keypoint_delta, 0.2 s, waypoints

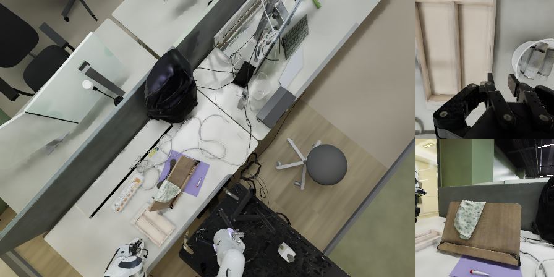R -466 1173 -622, 1 100 1, -64 2 -77, 31. Camera 1295, 0 100 7, 100 0 0

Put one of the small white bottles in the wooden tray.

R461492466500501502494500495
